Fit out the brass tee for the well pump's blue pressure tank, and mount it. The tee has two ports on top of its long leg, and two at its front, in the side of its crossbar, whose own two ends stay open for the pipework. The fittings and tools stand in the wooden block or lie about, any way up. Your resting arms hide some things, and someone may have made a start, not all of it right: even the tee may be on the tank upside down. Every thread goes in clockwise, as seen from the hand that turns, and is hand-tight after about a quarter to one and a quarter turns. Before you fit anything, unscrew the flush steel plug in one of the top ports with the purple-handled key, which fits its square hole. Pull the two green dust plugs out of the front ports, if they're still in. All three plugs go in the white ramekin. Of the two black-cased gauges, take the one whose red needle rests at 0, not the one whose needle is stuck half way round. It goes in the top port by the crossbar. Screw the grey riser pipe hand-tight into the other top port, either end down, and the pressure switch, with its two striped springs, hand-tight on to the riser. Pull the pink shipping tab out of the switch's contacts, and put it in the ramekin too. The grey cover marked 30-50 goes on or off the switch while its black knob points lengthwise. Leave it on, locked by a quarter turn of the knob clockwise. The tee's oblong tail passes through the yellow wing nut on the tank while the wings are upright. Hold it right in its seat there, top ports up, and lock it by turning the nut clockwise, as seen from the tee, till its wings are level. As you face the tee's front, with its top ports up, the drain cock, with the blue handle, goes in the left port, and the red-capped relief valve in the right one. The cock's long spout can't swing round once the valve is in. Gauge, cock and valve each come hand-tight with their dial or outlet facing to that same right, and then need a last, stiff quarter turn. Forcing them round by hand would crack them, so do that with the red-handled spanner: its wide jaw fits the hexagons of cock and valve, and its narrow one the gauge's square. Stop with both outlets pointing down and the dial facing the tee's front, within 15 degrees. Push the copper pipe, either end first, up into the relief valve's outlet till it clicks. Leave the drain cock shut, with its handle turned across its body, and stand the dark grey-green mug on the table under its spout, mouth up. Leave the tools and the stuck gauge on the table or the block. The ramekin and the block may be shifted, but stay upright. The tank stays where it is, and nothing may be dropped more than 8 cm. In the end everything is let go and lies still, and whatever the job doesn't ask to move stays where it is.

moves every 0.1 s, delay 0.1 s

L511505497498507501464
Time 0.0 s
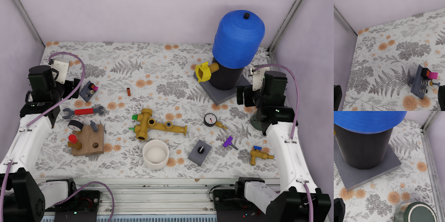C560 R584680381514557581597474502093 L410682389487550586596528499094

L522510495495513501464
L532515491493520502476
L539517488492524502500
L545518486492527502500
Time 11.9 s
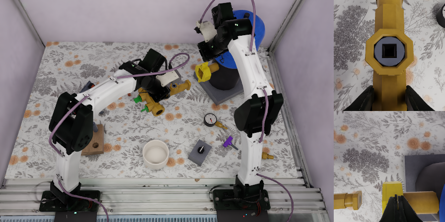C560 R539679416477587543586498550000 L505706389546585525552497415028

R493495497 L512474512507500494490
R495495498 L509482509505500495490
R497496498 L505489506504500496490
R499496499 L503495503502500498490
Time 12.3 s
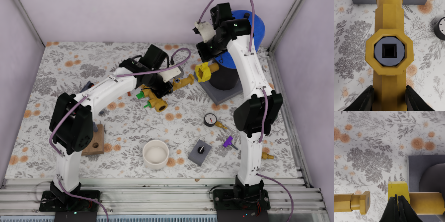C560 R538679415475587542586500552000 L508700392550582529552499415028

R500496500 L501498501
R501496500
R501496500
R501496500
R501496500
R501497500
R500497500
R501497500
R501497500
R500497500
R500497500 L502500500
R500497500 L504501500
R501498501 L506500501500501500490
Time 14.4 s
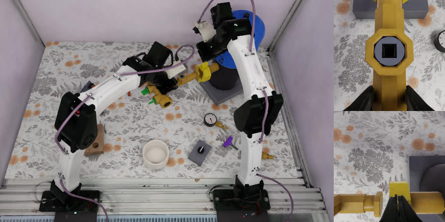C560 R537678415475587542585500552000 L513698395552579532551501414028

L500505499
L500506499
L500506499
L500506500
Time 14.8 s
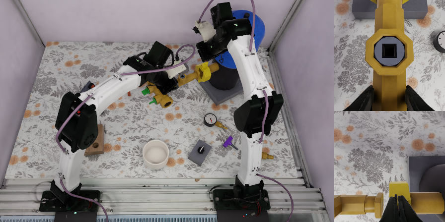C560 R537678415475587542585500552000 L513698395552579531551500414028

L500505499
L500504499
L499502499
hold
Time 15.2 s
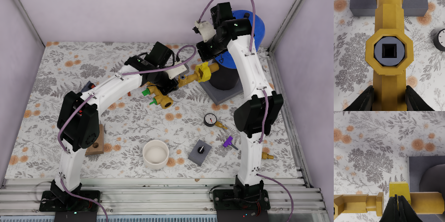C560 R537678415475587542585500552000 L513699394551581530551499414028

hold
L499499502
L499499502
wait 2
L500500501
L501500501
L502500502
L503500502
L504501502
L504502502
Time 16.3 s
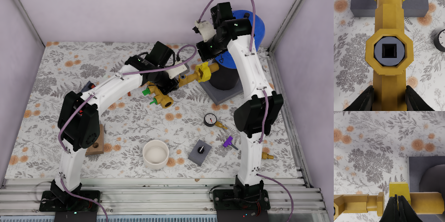C560 R537678415475587543585500552000 L514699395551580531551500414028

L504503501
L504503500
L503503499
L502502498
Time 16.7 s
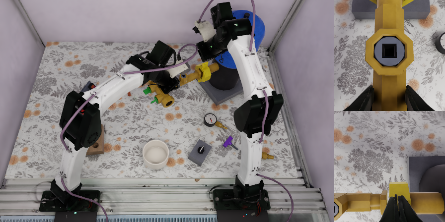C560 R537678415475587543585500552000 L514699396551580531552500414028

L502502498
L501502498
L501502498
L501502498
L501502499
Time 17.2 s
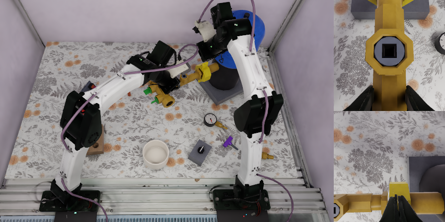C560 R537678415475587543585500552000 L515699396551580531551500414028

hold
hold
hold
hold
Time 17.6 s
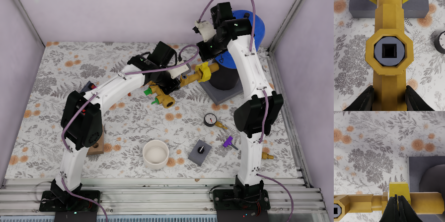C560 R537678415475587543585500552000 L515700396551581530551500414028

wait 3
L501500501
L502500501
L502500501
L502501501
L502502500
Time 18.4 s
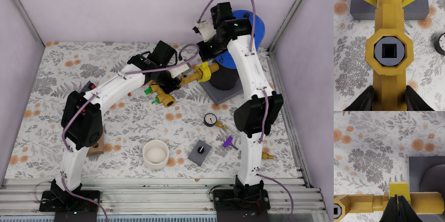C560 R537678415475587543585500552000 L515699396551580530551500414028

L503502500
L503502500
L503501501
L502502500
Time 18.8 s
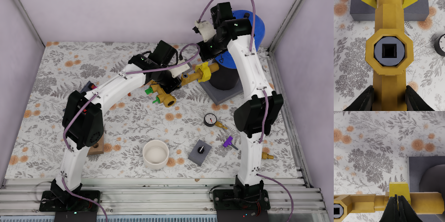C560 R537678415475587543585500552000 L516699396551580530551500414028

L501502500
L501502500
L501502499
L501502499
L500502499
L500502499
L500502499
L500502499
L500502499
L500502499
L500502499
L500502499
L501502500
L502503501
L504503502500501500490
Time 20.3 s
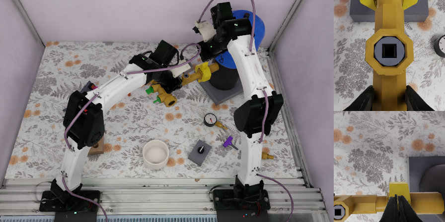C560 R537678415475587543585500552000 L517699396551580531551500414028

L506503504
L507503504
L508503504
L506502503499501499490
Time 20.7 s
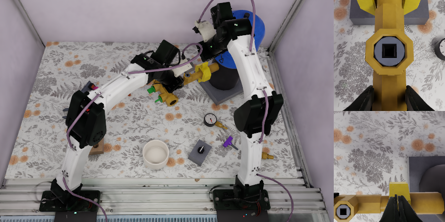C560 R537678415475587543585500552000 L518699398551580531551500414028

L507502504
L507503504
L507503503
L507503503
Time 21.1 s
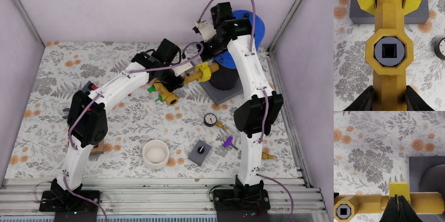C560 R537678415475587543585500552000 L518699398551581530551500414028

L507504504
L507503503
L507503503
L507503503
L507503504
L507503503
L507503503
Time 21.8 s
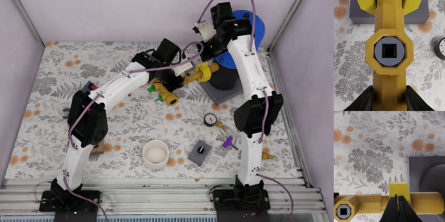C560 R537678415475587543585500552000 L518698398551581530551500414028

L507503503
L507504504
L507504503
L508503504
L508504504501500498490
L508504504
L508504504502500497490
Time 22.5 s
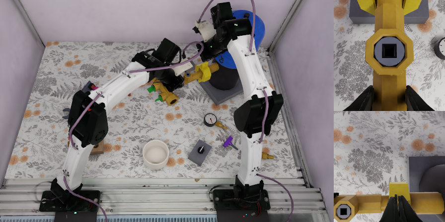C560 R537678415475587543585500552000 L518698398550581530551500414028

L508504504502500497490
L508504504
L508504504
L508504504
L508504504
L508504504
L508504504502500498490
L508504504502500498490
L508504504
L508504504502500498490
L508504504502500497490
L507504505500500496490
L505504505499500496490
L504503507500500496490
L503503508501499496490
L504503507503500497490
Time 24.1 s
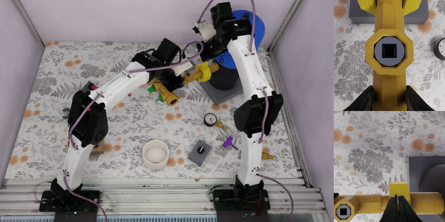C560 R537678415475587543585500552000 L518698398551581529552499414028

L505503506505500499490
L506504504505501499490
L506505503505501500490
L506505503504501499490
L505505504503500499490
L505505506503500498490
L506504507502500498490
L506504507503500498490
L506504507503500498490
L506504507503500498490
L506504507503500498490
L506504507503500498490
L506504507503500498490
L506504507503500498490
L506504507503500498490
L506504507503500498490
L506504507503500498490
L506504507503500498490
L506504507503500498490
L506504507503500498490
L506504506501501497490
L506504504500501496490
L505503505501501496490
L505503506502501496490
L506503505503501498490
L508503504505501498490
L508504502505502499490
L508505501505502500490
L508505501504502499490
L508505502503501499490
L508505503503501498490
L508504505503501498490
L508504505503501498490
L508504505503501498490
L508504505503501498490
L508504505503501498490
L508504505503501498490
L508504505503501498490
L508504505503501498490
L508504505503501498490
L508504505503501498490
L508504505503501498490
L508504505503501498490
L508504505503501498490
L508504505503501498490
L507504504501501497490
L507503503500501496490
L506503505501501496490
L505502506502501496490
L506503505503501497490
L508503504505502499490
L508503502505502499490
L508504501505502500490
L508505501504502499490
L508505502503502499490
L508504504503501498490
L508503505503501498490
L508503505503501498490
L508503505503501498490
L508503505503501498490
L508503505503501498490
L508503505503501498490
L508503505503501498490
L508503505503501498490
L508503505503501498490
L508503505503501498490
L508503505503501498490
L508503505503501498490
L508503505503501498490
L508503505503501498490
R499503506502500501500 L509503506504502497490
R499506512504499502500 L510502508505502495490
R500513511503499502500 L509504507505502496490
R500521505500499501500 L508506506504502496490
R502517498 L508506506504502496490
R504506494 L508505506504502496490
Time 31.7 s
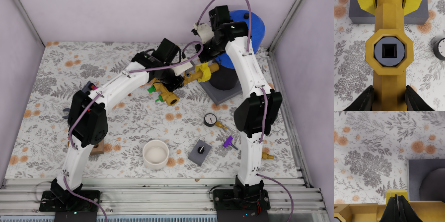C560 R537684417475587542585500552000 L518699398551581529552499415028

R505495491502499502500 L508505506504502496490
R507485489504499502500 L508505506504502496490
R508483486503499502500 L508505506504502496490
R508486485503498502500 L508505506504502496490
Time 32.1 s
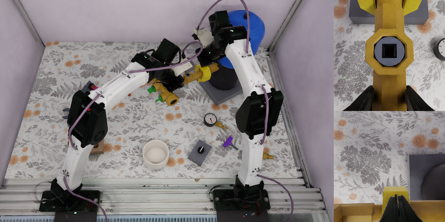C560 R539687416475588541586500552000 L518699398551581530552499414028

R507489484502498502500 L508505506504502496490
R508492483502498502500 L508505506504502496490
R508494482 L508505506504502496490
R509496481 L508505506504502496490
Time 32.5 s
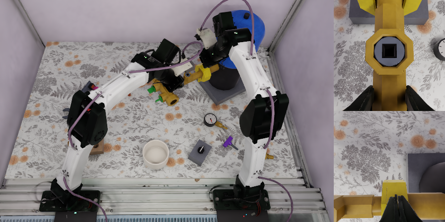C560 R540685414474586544585499553000 L518699398551581530552499414028

R509498481500500501500 L508505506504502497490
R510500482 L508505506503502497490
R510501484502502502500 L508505506503502497490
R511501486503503502500 L508504506503502497490
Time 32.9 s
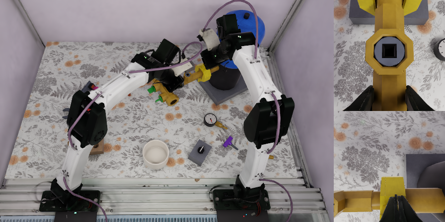C560 R541684413473584547585498552000 L518699398551580530552499414028

R510502487506506503500 L508505506503502497490
R509501487507508504500 L508504506503502496490
R508503488509512506500 L508504506503502497490
R507502491511514507500 L508505506503502497490
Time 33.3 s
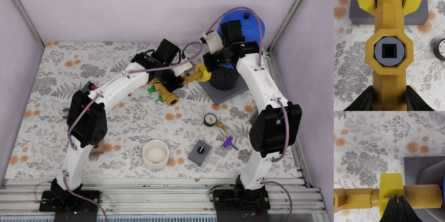C560 R543683411471578555587497550000 L518699398551580530552499414028

R507503492513515508500 L508505506503502497490
R506498496516516509500 L508504506503502496490
R503497494516514509500 L508505506503502497490
R500496491516511508500 L508505506503502497490
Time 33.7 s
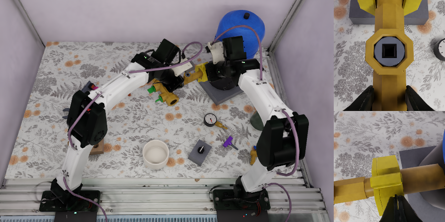C560 R546689406475574563593498538000 L518699398551580530552499414028

R498497490514508507500 L508504506503502497490
R499501490511506505500 L508505506503502497490
R502503494508504504500 L508505506503502497490
R503504496506503503500 L508505506503502497490
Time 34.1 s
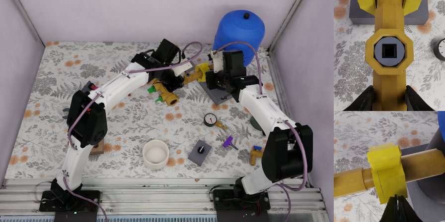C560 R547692402477567570595500531000 L518699398551580530552499414028

R502502497505502502500 L508505506503502497490
R502501496504502502500 L508505506503502497490
R502500496504502502500 L508505506503502497490
R503501496503502502500 L508505506503502497490
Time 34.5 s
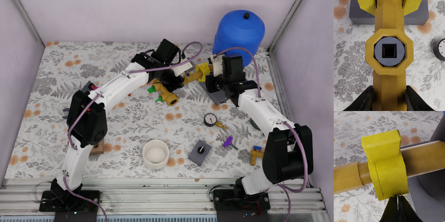C560 R547695402477566571595500531000 L518699398551580530552499414028

R503500496503502502500 L508505506503502497490
R502501496502502502500 L508505506503502497490
R501503495502502502500 L508504506503502497490
R501503495 L508504506503502497490
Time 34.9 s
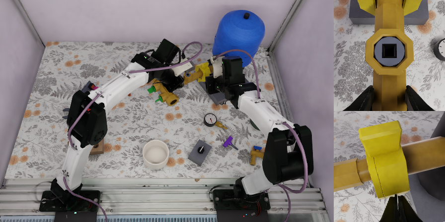C560 R547696401477566572595500530000 L518699398551580530552499414028

R502502496 L508504506503502497490
R502498497502502501500 L508505506503502497490
R502496498502502501500 L508505506503502497490
R502496497502502501500 L508505506503502497490
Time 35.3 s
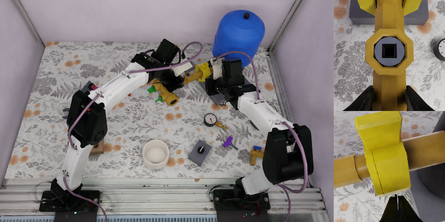C560 R548698401477566571595500530000 L518699398551580530552499414028

R502496497502502501500 L508505506503502497490
R502497497 L508504506503502497490
R501497498 L508504506503502497490
L508504506503502497490
L508504506503502497490
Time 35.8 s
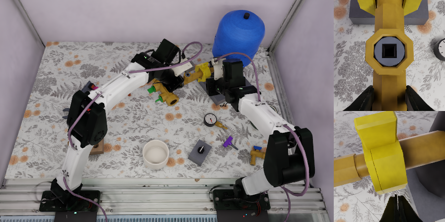C560 R548697400478565573596500529000 L518699398551580530552499414028

L508504506503502497490
R499502499 L508505506503502497490
R499502499 L508505506503502497490
R499502499 L508505506503502497490
L508505506503502497490
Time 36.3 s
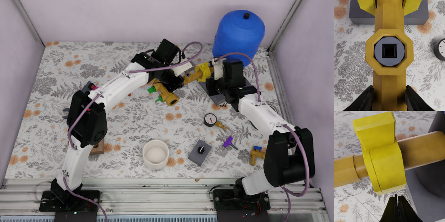C560 R548697400478565573596500528000 L518699398551580530552499414028

L508505506503502497490
L508504506503502497490
R501502492497498499500 L507505503502502498490
R504505484493498498500 L507506501501502499490
R505497481491497497500 L507505501
R505490481490496496500 L507503500500501500490
R502477490488493495540 L507502501
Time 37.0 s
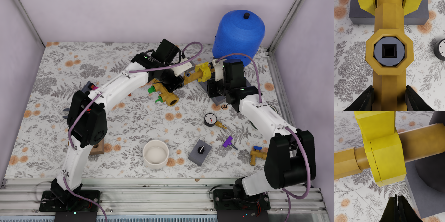C560 R549697397479568570596501528000 L518699398551580530552499414028

R498462501488490494540 L508500501
R493456510488487494538 L508499501
R492470509485486494508 L509499502
R493490503482486494505 L509499502
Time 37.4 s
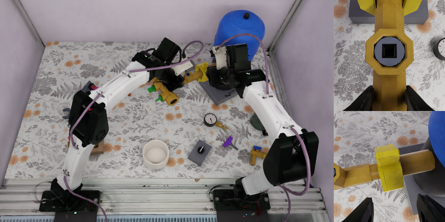C560 R547682400477571567594497535043 L518698398550581529552498414028

R495501500482487494500 L509499502
R495503499484488495500 L509499502
R495501501487489496500 L509499502
R496502500489491498500 L509499502
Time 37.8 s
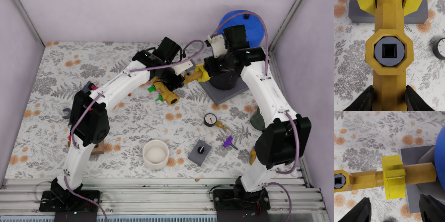C560 R545678404476579556590496544045 L518698398550582528552498414028

R497503500491492499500 L509498503502501498490
R498505500492493499500 L510498503502501498490
R498505503493493499500 L510497503503501498490
R498504504494494500500 L510498503503501498490
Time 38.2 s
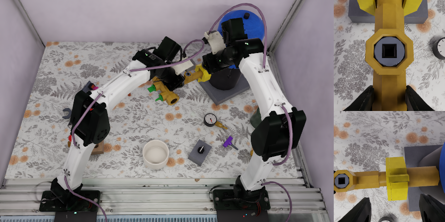C560 R544678405475582551587497548045 L518698398550582528552498414028

R499504502495495500500 L511497503503501497490
R500504500495496501500 L511497504503501497490
R501503498496496501500 L511498504503501497490
R500502500497497501500 L512499504503501497490
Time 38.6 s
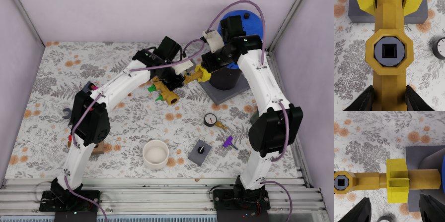C560 R543678406474584548586497551045 L519698398550582528552498414028

R500502500497497501500 L510497503503501497490
R500502500497497501500 L510494503504501497490
R500502500497498501500 L510494503504501497490
R500502499 L510494503504501497490
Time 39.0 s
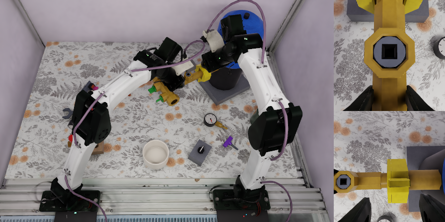C560 R543679406473584547585498552045 L519699398549583527552497414028

R500502498 L510494503504501497490
L510494503504501497490
L510494503504501497490
L510494503504501497490
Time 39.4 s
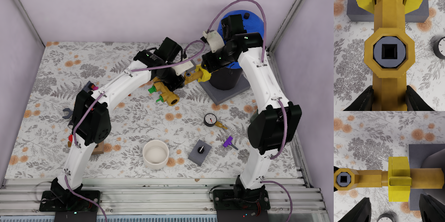C560 R543679406472585545585500553045 L519699398549583527552497414028

L510494503504501497490
L510494503504501497490
L510494503504501497490
L510494503504501497490
L510494503504501497490
L510494503504501497490
L510494503504501497490
R499500503 L510494503504501497490
R498501506502500500500 L511494504504501497490
R496504508 L511495504504501497490
R495506510 L510496503504501497490
R494510511 L510497503504501497490
R495514511 L510497503504501497490
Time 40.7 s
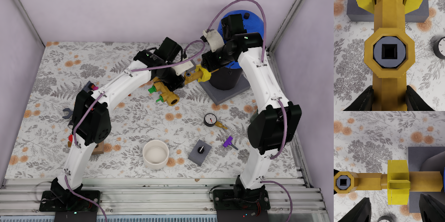C560 R543679407472584546585499553045 L519699398549583527552497414028

R495516510 L510497503504501497490
R495517509 L510497503504501497490
R495517506 L510497503504501497490
R495519503497500499500 L510497503504501497490
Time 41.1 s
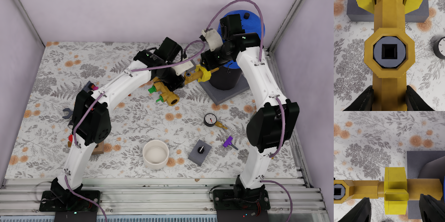C560 R542681410472583548585498553045 L519699398549583527552497414028

R496519502496500499500 L510497503504501497490
R496516501497500499500 L510497503504501497490
R496513500 L510497503504501497490
R496509499 L510497503504501497490
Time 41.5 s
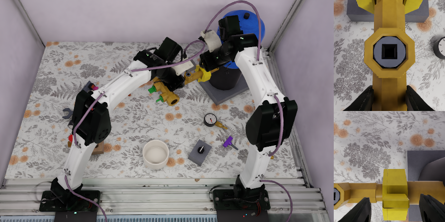C560 R542683411472584546585499553045 L519699398549583527552497414028

R496509499498500500469 L510497503504501497490
R497509498498500500469 L510497503504501497490
R497509498498500500478 L510497503504501497490
R498510497497501499500 L510497503504501497490
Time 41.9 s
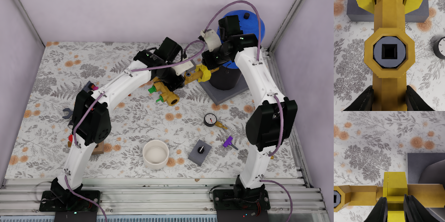C560 R542683411471583547585499553016 L519699398549583527552497414028

R499510496497501499500 L510497503504501497490
R500509495496501498500 L510497503504501497490
R500509494496500498500 L510497503504501497490
R501509493495500498500 L510497503504501497490
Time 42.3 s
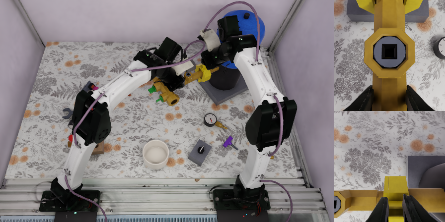C560 R541683412471582549585499553015 L519699398549583527552497414028

R501509493495500499500 L510497503504501497490
R499506497498500500500 L510497503504501497490
R498502502500500501500 L510497503504501497490
R499500503504500502500 L510497503504501497490
R502499503507500503500 L510497503504501497490
R504499499509500505500 L510497503504501497490
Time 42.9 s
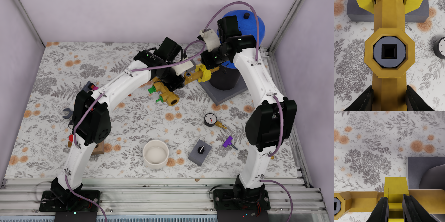C560 R540684413470582550585499553015 L519699398549583527552497414028

R508492495512500506500 L510497503504501497490
R509480498517500508500 L510497503504501497490
R509479496518500509500 L510497503504501497490
R510482497517500510500 L510497503504501497490
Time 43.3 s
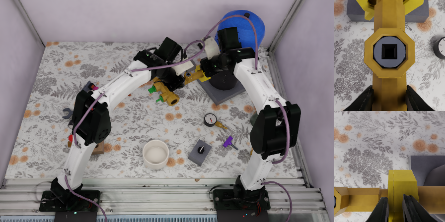C560 R541688409468578554585498553015 L519699398549583527552497414028

R509483498517500510500 L510497503504501497490
R509483499517500510500 L510497503504501497490
R508484500517500509500 L510497503504501497490
R508485501517500509500 L510497503504501497490
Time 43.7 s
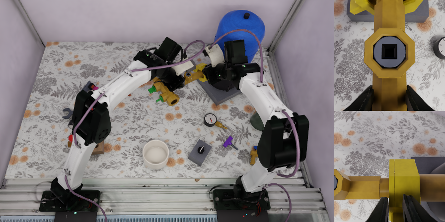C560 R543690406463570561585498553015 L519699398549583527552497414028

R507485502517500509500 L510497503504501497490
R506484503517500510500 L510497503504501497490
R506483505518500510500 L510497503504501497490
R504479507519499510500 L510497503504501497490
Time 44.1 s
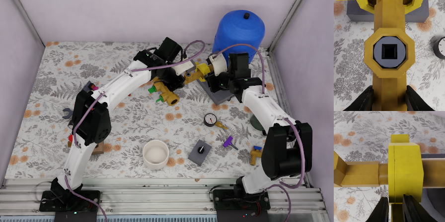C560 R545695402460564566585499552015 L519699398549583527552497414028

R503476509520499509500 L510497503504501497490
R502475510520499509500 L510497503504501497490
R503478508519499508500 L510497503504501497490
R504481507518499508500 L510497503504501497490
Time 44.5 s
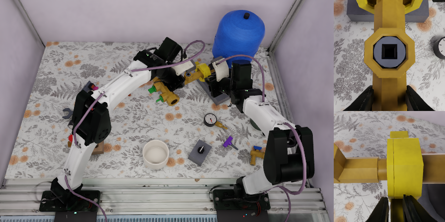C560 R545696401456554572585499552015 L519699398549583527552497414028

R504483506516499507500 L510497503504501497490
R504486505514500507500 L510497503504501497490
R505490504512500506500 L510497503504501497490
R505494503510500505500 L510497503504501497490
